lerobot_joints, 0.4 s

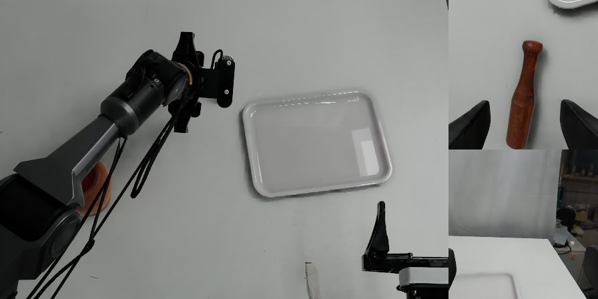R joints 2 0 -1 -6 6 1, 184 -316 238, 100 -9 1, -9 -99 10, 100. L joints -28 131 -108 7 45 60, 473 -7 90, 42 -19 -89, -89 12 -44, 59. Camera -6 -38 973, 37 -2 -93, -5 -100 0
{"right_j1.pos": 1.8, "right_j2.pos": -0.1, "right_j3.pos": -1.1, "right_j4.pos": -6.2, "right_j5.pos": 5.9, "right_j6.pos": 0.7, "right_grip.pos": 100, "left_j1.pos": -27.9, "left_j2.pos": 130.5, "left_j3.pos": -107.9, "left_j4.pos": 7.4, "left_j5.pos": 45.4, "left_j6.pos": 60.0, "left_grip.pos": 59}

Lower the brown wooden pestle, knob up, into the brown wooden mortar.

{"right_j1.pos": 1.8, "right_j2.pos": -0.1, "right_j3.pos": -1.1, "right_j4.pos": -6.2, "right_j5.pos": 5.9, "right_j6.pos": 0.7, "right_grip.pos": 100, "left_j1.pos": -29.1, "left_j2.pos": 138.4, "left_j3.pos": -119.9, "left_j4.pos": 8.5, "left_j5.pos": 52.6, "left_j6.pos": 64.8, "left_grip.pos": 58}
